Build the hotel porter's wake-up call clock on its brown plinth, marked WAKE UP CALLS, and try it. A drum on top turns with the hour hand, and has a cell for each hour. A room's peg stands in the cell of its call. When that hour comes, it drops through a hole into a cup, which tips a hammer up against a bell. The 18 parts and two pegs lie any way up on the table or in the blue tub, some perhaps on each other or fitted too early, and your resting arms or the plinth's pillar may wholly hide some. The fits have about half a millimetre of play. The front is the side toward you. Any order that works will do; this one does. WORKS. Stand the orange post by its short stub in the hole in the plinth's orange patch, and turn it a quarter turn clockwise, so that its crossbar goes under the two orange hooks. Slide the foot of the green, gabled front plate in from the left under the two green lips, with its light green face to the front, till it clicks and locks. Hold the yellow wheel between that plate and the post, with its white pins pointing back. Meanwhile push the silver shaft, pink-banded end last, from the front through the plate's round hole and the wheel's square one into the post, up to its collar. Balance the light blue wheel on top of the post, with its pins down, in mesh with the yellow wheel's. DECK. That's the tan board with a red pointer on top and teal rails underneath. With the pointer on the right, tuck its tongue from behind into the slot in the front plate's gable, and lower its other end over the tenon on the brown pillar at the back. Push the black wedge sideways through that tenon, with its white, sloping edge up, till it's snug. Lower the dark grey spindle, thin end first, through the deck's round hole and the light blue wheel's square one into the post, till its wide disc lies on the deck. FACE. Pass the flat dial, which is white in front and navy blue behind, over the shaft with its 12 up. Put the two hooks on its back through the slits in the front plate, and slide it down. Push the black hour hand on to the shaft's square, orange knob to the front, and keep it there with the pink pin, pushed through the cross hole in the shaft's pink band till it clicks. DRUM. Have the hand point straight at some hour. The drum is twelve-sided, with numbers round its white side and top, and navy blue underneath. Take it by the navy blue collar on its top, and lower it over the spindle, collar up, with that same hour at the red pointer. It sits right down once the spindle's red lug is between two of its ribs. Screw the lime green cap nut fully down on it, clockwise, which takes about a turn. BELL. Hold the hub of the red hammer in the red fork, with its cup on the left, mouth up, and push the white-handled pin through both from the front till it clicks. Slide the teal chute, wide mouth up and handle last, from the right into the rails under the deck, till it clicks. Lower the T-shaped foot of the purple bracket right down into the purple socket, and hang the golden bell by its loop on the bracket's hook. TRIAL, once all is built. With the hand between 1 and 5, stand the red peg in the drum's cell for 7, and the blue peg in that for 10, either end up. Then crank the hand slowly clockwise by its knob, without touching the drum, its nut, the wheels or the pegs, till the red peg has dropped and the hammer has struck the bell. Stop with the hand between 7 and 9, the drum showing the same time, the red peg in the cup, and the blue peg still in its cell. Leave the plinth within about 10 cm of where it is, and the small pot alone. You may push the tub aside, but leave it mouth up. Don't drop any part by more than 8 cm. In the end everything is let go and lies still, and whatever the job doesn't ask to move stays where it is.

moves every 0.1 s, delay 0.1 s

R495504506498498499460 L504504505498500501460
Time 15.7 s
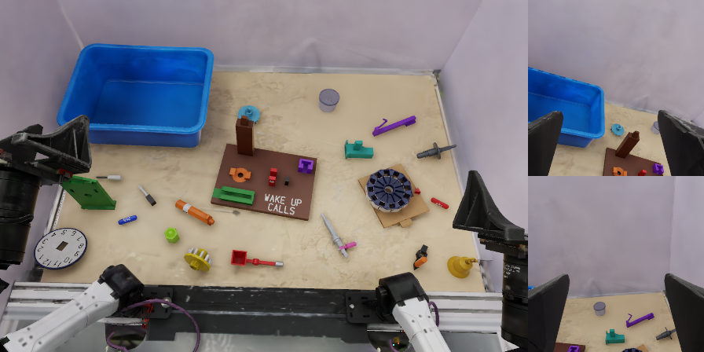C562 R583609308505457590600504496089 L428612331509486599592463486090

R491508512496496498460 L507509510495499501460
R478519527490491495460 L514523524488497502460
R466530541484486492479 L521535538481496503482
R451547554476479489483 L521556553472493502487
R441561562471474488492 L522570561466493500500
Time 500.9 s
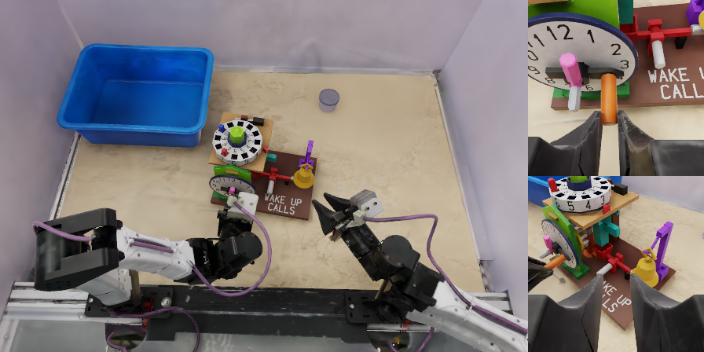C562 R533687338446494584584497553024 L492718343518534592597509478015

L491514502500500505490
L491514502499500505490
L490514502499499506490
L489514502499499506490
L489514502499499506490
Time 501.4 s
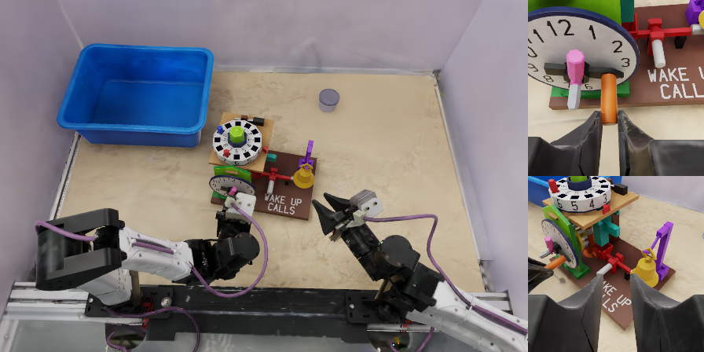C562 R533687338446494584584497553024 L491719343519533592597507477015

L488515502499499506490
L487515503499499507490
L486515503499499507490
L485514503499499507490
L485514503500499508490
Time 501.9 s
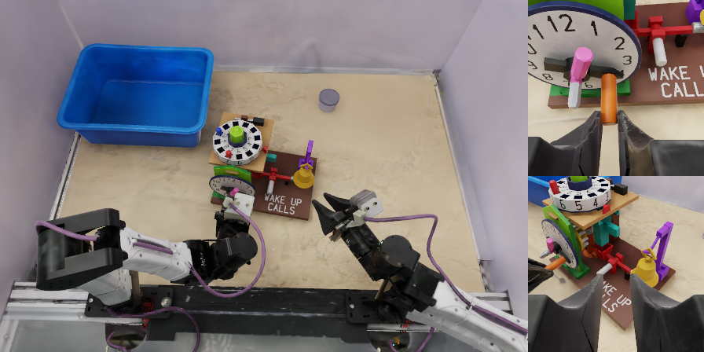C562 R533687338446494584584497553024 L491720343520534592597505477015

L485513503500499508490
L485511503500498507490
L485510503500498507490
L484510503500498507490
L484510503501498507490
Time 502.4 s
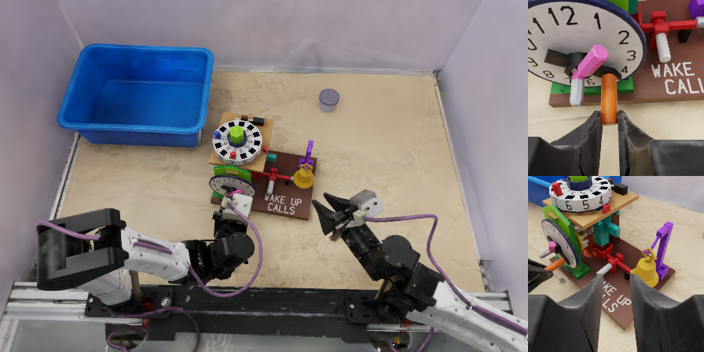C562 R533687338446494584584497553024 L490722343521534592597506476015

L484509503501498507490
L485508503501497507490
L486507503501497507490
L486507503501497507490
L486507503501497507490
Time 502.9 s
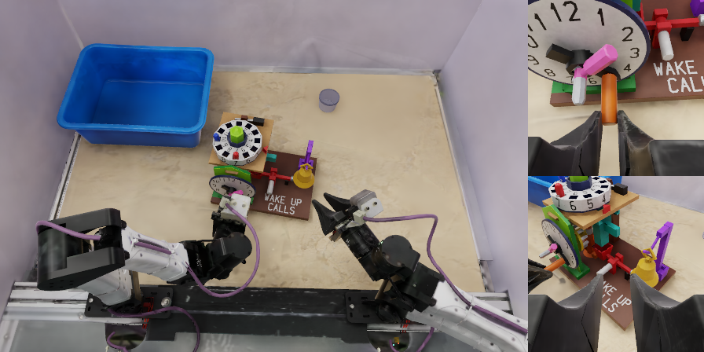C562 R533687338446494584584497553024 L489722343522534591597506475015

L486507503501497507490
L487507503501497507490
L487506503500497507490
L489505502501497506490
L494501501501497503490
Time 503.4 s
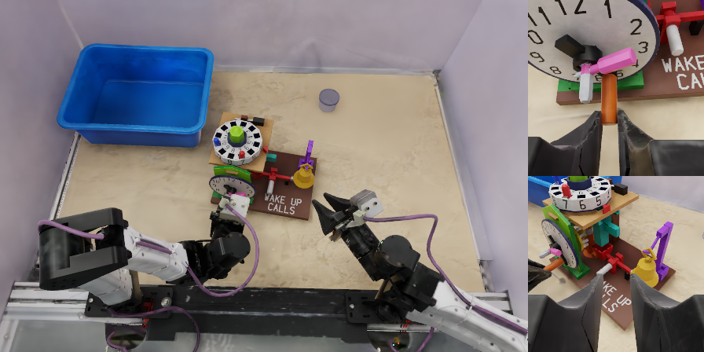C562 R533687338446494584584497553024 L487724343520535591596509475014

hold
L502498500
L504497499
L506497499500501497490
L506497499500501497490
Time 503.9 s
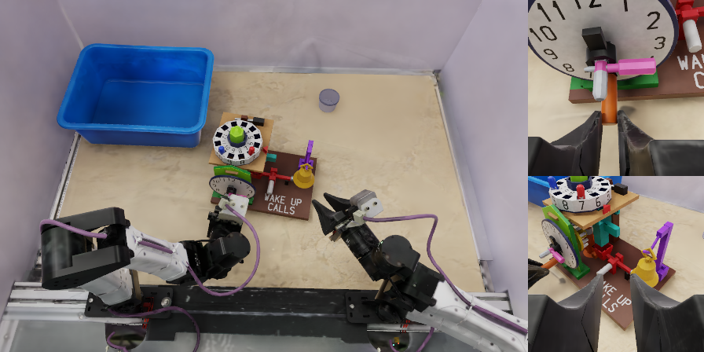C562 R533687338446494584584497553024 L484725344515535592597515479014

L507497499500502497490
L507497499500502497490
L506497499500501497490
L506497499500501497490
L506498499500501497490
L505498500500501497490
L503498500500501497490
L502498501
L501498500
L500498500
L499498500
L498498501
L497498501
L496498501
L495498501
L495498501
L494498501
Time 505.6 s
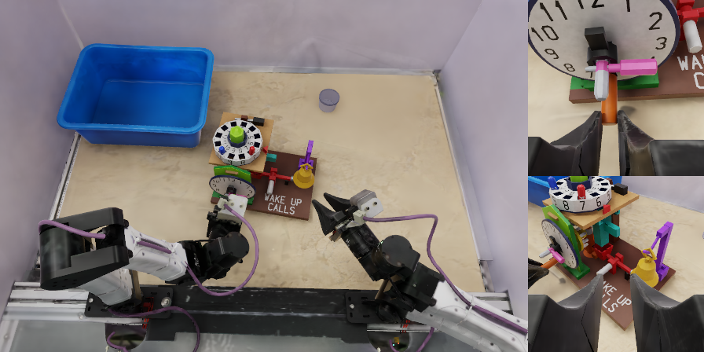C562 R533687338446494584584497553024 L484725344516535592597514479015

L493498501
L492498502
L492497502
L492497502
L492497502
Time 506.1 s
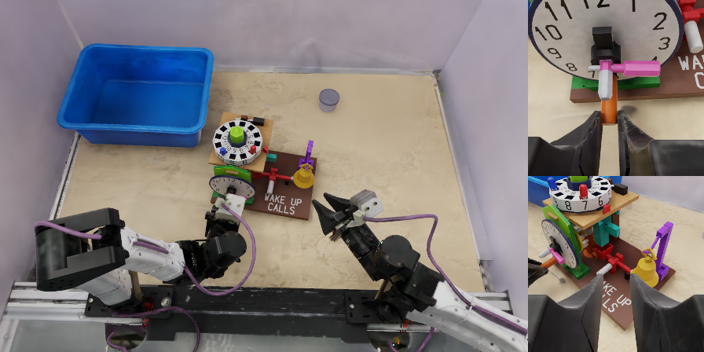C562 R533687338446494584584497553024 L483725344516535592597512478015

L491497502
L491497502
L491496502
L491496502
L492496502
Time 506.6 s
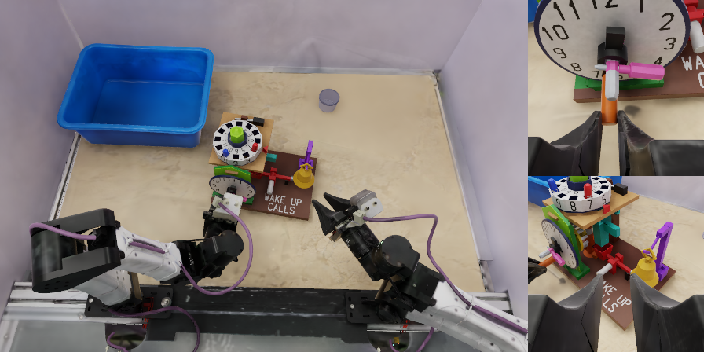C562 R533687338446494584584497553024 L482724344517535592597512478015

L492496502
L492495502
L492495502
L492495502
L493495502
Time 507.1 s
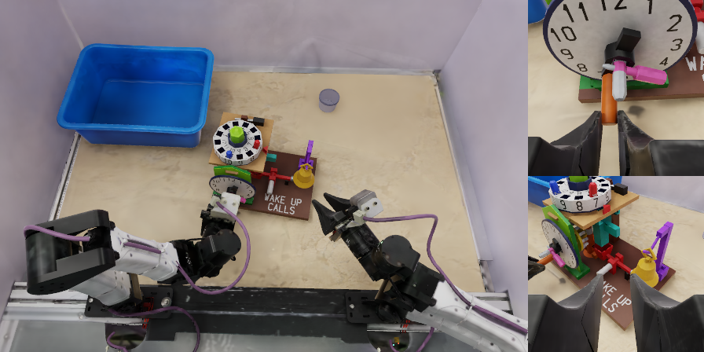C562 R533687338446494584584497553024 L480724345516535592597512478015

L494495502
L495495501
L495495501
L495496501
L496496501
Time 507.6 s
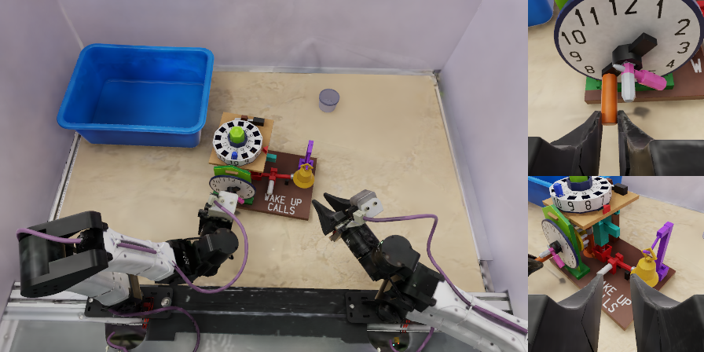C562 R533687338446494584584497553024 L479723345515535592597513479014

L496496501
L496496501
L496496502
L497496501
L498497501
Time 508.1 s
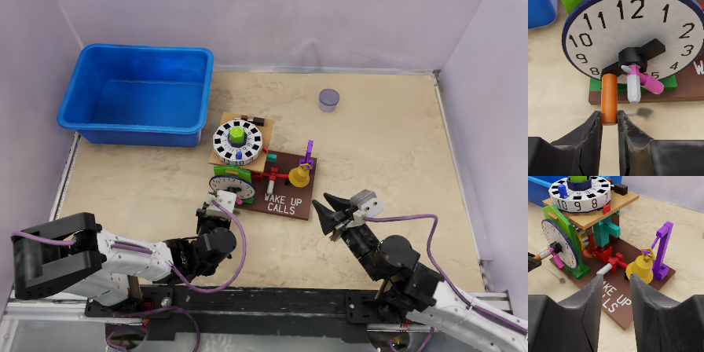C562 R533687338446494584584497553024 L478722345515535593597513479014

L498498501
L499498501
L499498501
L499498501
hold
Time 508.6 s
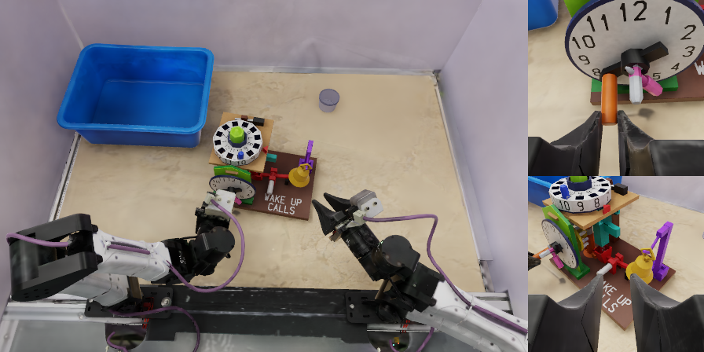C562 R533687338446494584584497553024 L478721345516535592597513479014

hold
hold
hold
hold
L501500500500500499516
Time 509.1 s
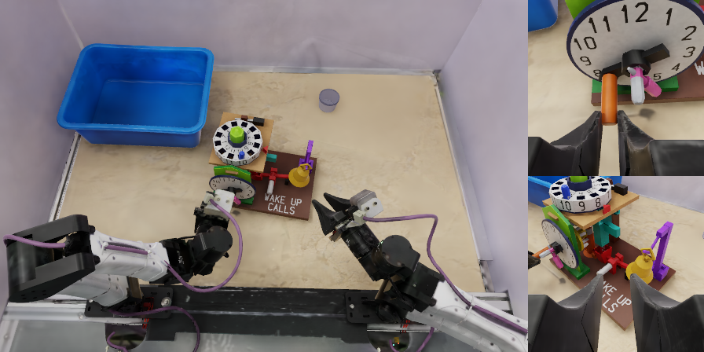C562 R533687338446494584584497553024 L477721345516535592597513478014

L501500500500500499516
L500500500500500499514
L500503498
L499504495
L498504493
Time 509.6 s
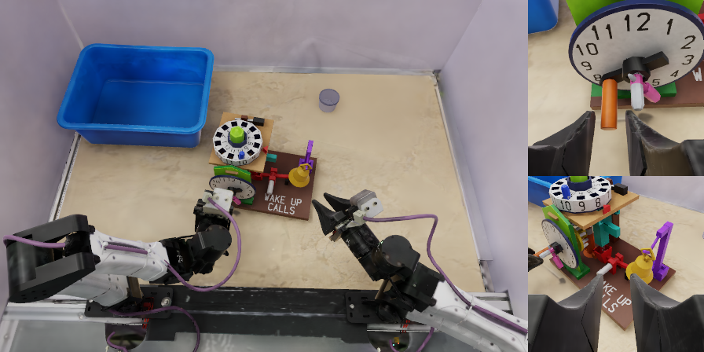C562 R533687338446494584584497553024 L478720346517533593597510479029

L496504491499501503500
L494505489499500503500
L493505486498500503500
L492506484498500503500
L490505482500501508500
L489504481501503512500
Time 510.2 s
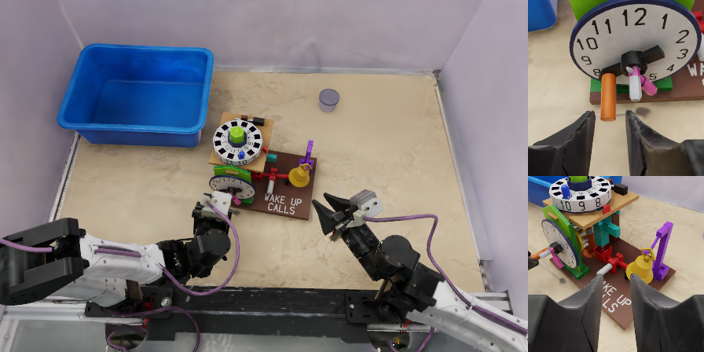C562 R533687338446494584584497553024 L477719343518533593597509478029

L489501480502505514500
L490495481502506514500
L491487485502507512500
L492482488502507512500
L492477494498507508500
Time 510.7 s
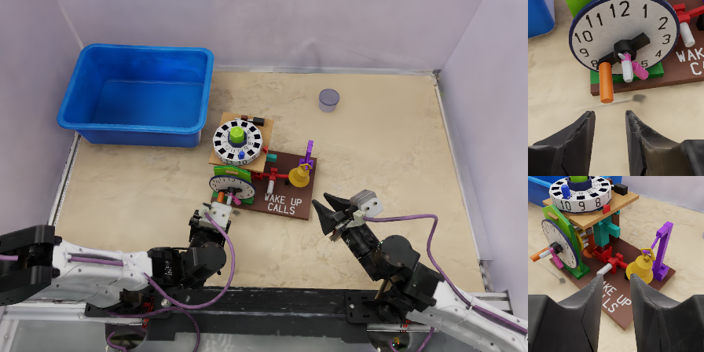C562 R533687338446494584584497553024 L477715337524532592594514471029

L494473498494507504500
L492468503488508499500
L488467506484509495500
L482475506481510498500
L481482503479512501500
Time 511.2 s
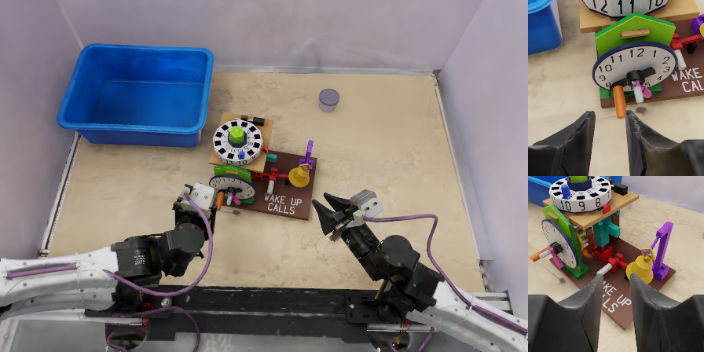C562 R533687338446494584584497553024 L472700340529534589595504468029

L484489501481514506500
L487494501483515510500
L492495501487516510500
L496493502491516509500
L499492504494514506500
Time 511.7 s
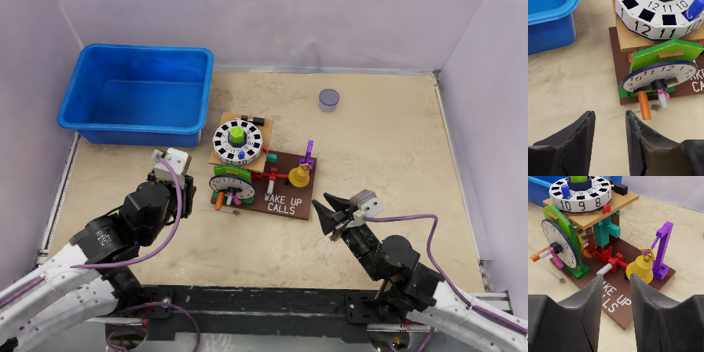C562 R533687338446494584584497553024 L462691345532547582593499464029

L501491505496511505500
L503492504497509503500
L504491503498507502500
L505493501498506501500
L505494499498505501500
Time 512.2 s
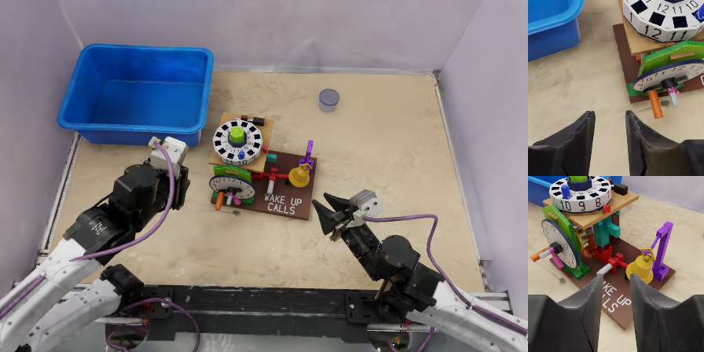C562 R533687338446494584584497553024 L459690348534551579591502459029

L506494498499504500500
L506494498499504500500
L505494499499504500500
L505494499499504500500
L505494499499503500500
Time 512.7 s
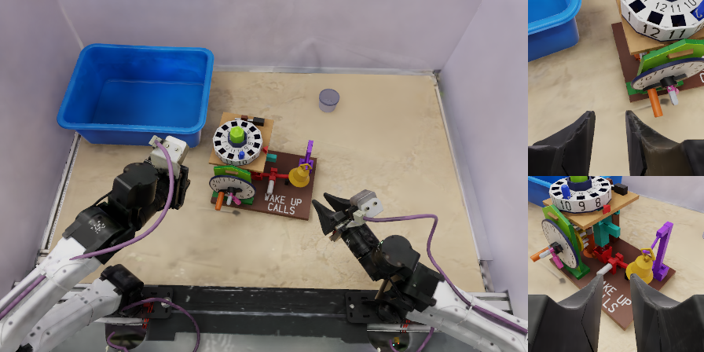C562 R533687338446494584584497553024 L459689348535552578590503457029

L503497499
hold
hold
hold
hold
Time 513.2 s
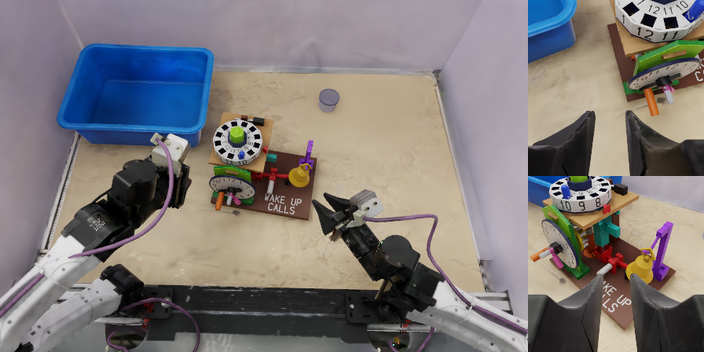C562 R533687338446494584584497553024 L460688348537553577590502456029

hold
hold
hold
hold
hold
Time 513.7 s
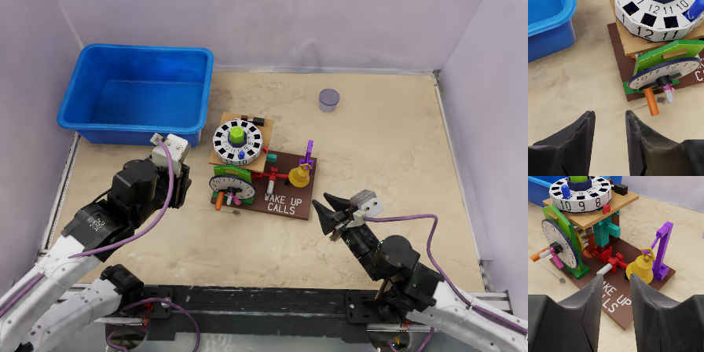C562 R533687338446494584584497553024 L460688348537553577590502456029

hold
hold
hold
hold
hold
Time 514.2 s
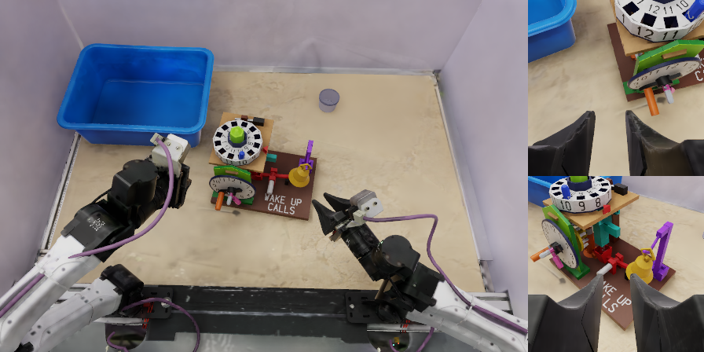C562 R533687338446494584584497553024 L460688348537553577590502456029

hold
hold
hold
hold
hold
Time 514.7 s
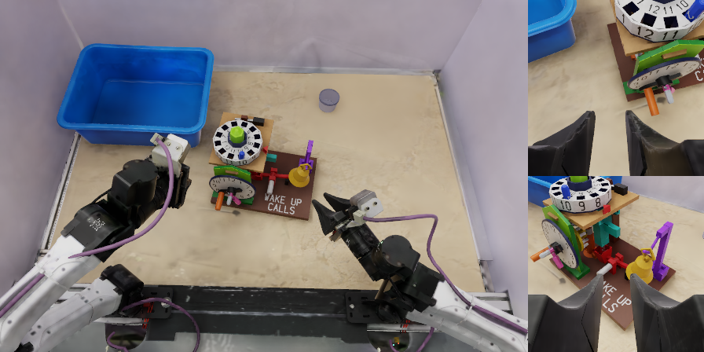C562 R533687338446494584584497553024 L460688348537553577590502456029

done
